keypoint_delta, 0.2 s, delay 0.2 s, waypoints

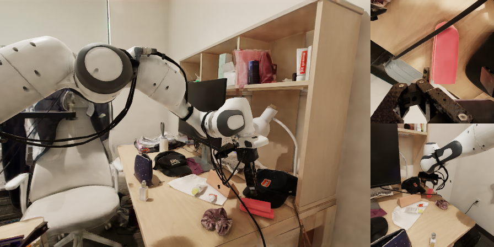R 264 333 630, 23 97 -10, 39 0 92, 70. Camera 418, 0 14 99, 100 -2 0

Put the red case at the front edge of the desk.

R499521494498500496502500504
